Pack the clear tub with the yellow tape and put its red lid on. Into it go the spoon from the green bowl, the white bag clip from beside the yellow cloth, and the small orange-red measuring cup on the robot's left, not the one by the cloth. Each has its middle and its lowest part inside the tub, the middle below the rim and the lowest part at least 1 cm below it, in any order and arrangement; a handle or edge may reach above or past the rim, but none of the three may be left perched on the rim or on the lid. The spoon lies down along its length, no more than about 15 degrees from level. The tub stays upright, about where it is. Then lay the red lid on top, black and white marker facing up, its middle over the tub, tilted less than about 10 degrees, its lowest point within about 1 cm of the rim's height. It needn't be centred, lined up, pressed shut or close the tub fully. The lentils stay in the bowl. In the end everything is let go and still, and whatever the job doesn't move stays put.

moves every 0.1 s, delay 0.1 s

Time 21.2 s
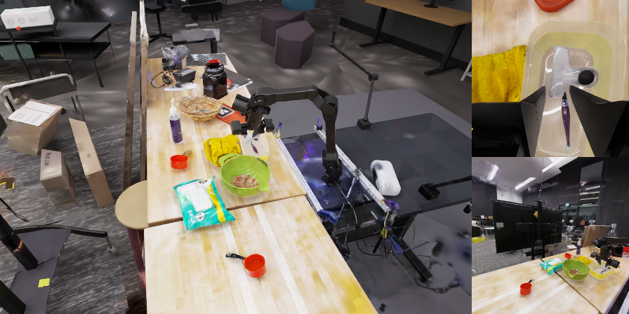C540 R514696520484593533597507524035

R503455476499490501500
R503469454499479501500
R502485440498472502500
R503496433498469502500
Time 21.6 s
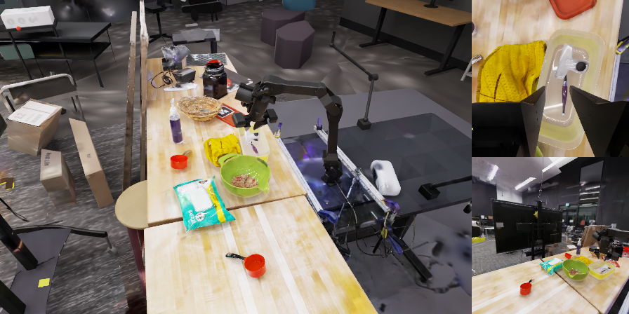C540 R514684504475593527587510548035

R502495433498469502500
R502495434499469502500
R503496433499469503500
R503496434499468504500
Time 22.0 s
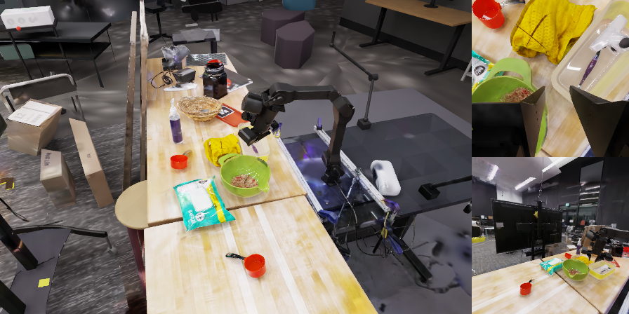C540 R515682481465593512564514576035

R503496434498468504500
R503497433498467504500
R504496433498468504500
R504497433498469505500
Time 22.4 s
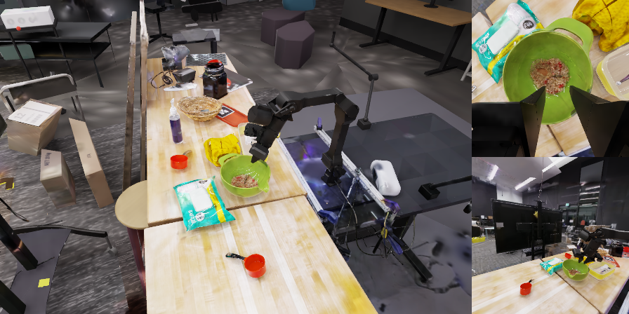C540 R516681451459590490518519596035

R504496433498470505500
R503497433498472505500
R503497433498472505500
R504498433498473506500
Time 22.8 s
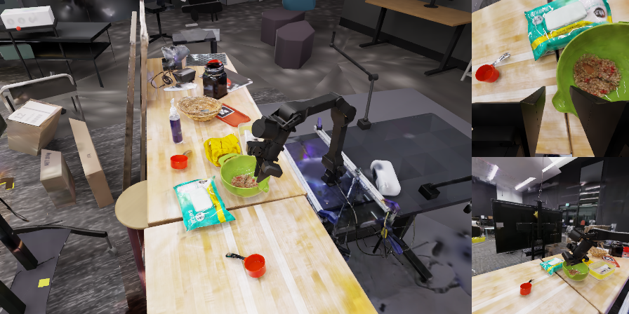C540 R517680424461587470477523595035

R504497433498474507500
R504497432497474507500
R505499433497475506500
R504499434497476507500
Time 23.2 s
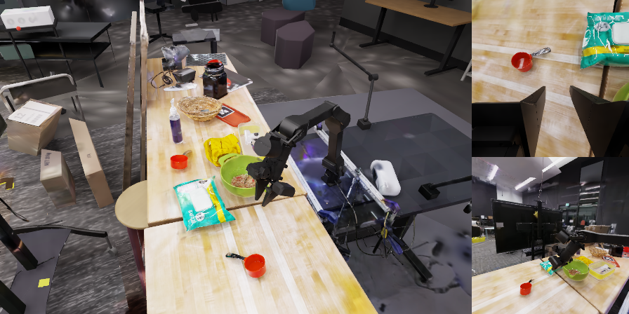C540 R517680397468583454444523580035

R504500435497477507500
R504499445497481506500
R504499454497485505500
R502499467498490504500
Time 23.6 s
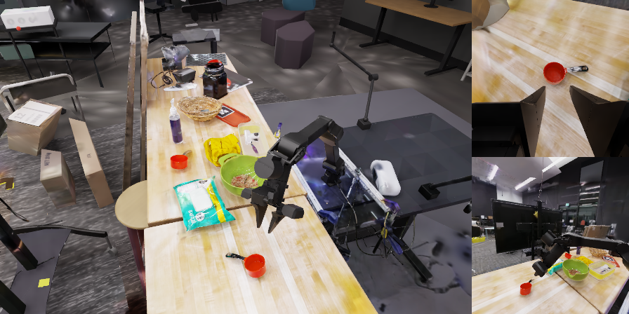C540 R518681374475578442423520560035

R502500475498492503500
R501500487499495501500
R500501497
hold
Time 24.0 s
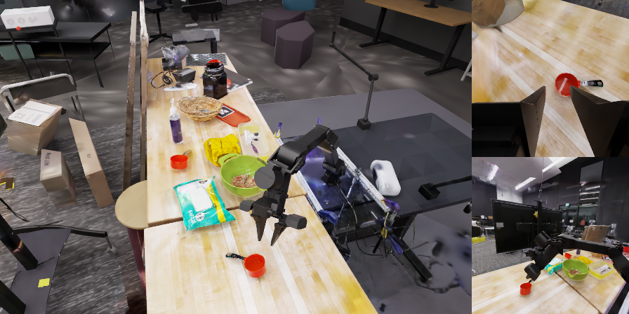C540 R519681368478577439418520554035

hold
hold
hold
R498507495500500500490
R496514490501501500490
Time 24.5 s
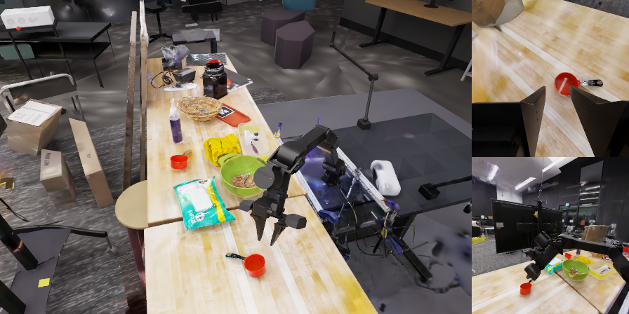C540 R519682368478576439418520554026

R493524485
R493530482
R495529484501500499500
R497526488
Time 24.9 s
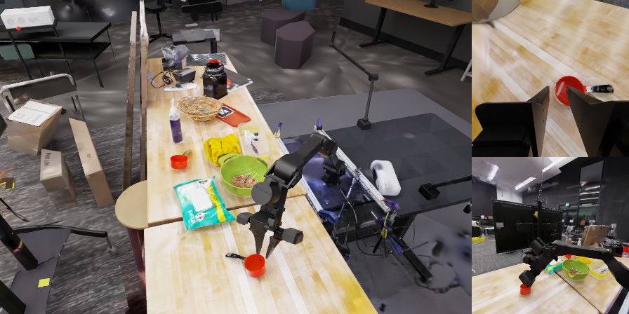C540 R517693361479577441418519554024

R498519493
R499515495500501499500
R501512497
R501510498
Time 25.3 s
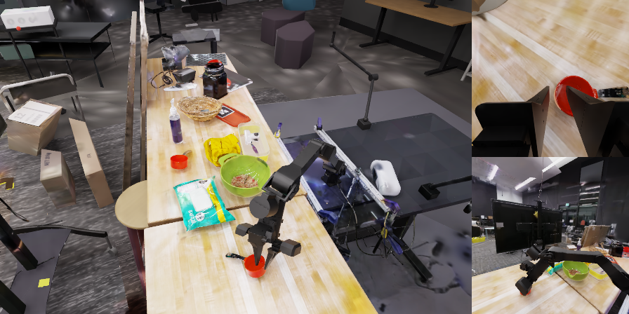C540 R516699359479578441419520555024

R501505499
hold
hold
hold
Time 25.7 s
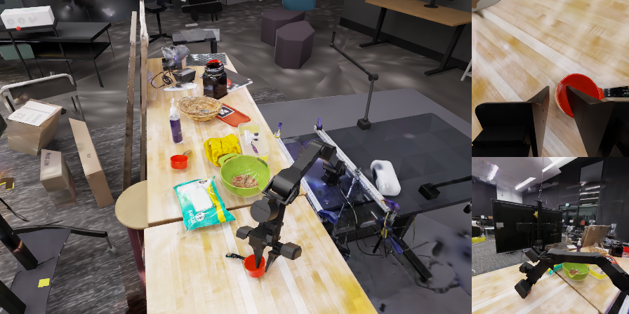C540 R517701359479578441419520555024

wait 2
R500500499501500500476
R499500500501500500476
R499499500500500500489
hold
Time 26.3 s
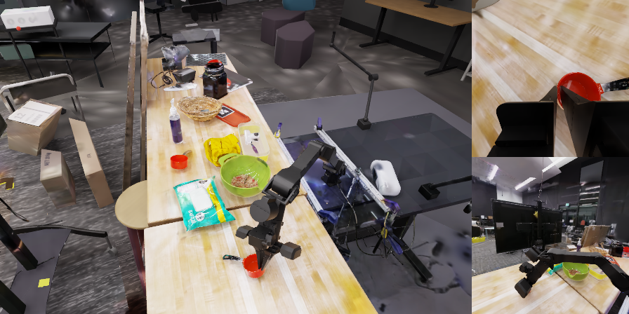C540 R517701359479578442419520555003

hold
hold
hold
R501494501
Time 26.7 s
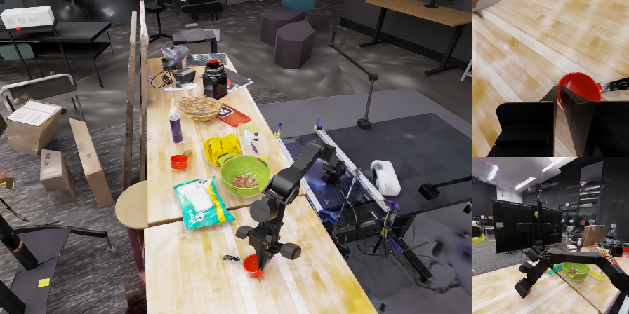C540 R517701359479578441419520555003

R502488503499500501497
R504477505
R504471508498500502497
R504463524498501503497
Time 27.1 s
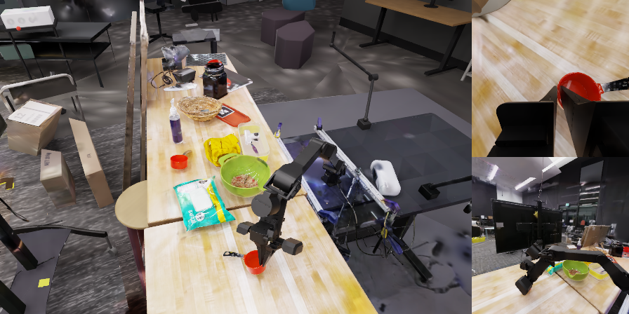C540 R518693360478577441419520555003

R504461539499503503497
R500466555501505502497
R499473562502507502497
R498479567503508502497
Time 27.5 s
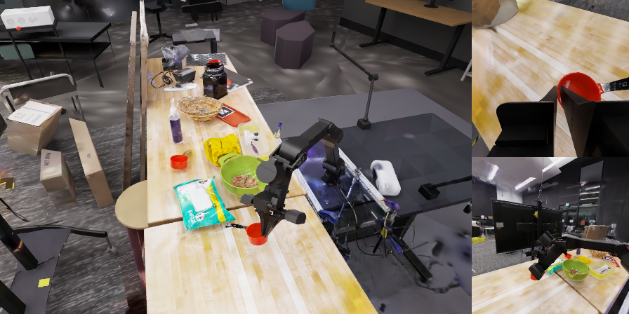C540 R518680376473576441421517559003

R499483568503509502497
R499487568503509502497
R498490569503510502497
R498492570503511501497
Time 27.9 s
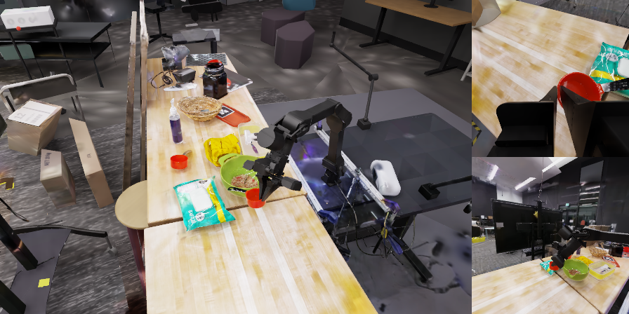C540 R518672407463578449430512570003

R499494570503513501497
R499497570504514501497
R499499570504515501497
R499503571503516501497
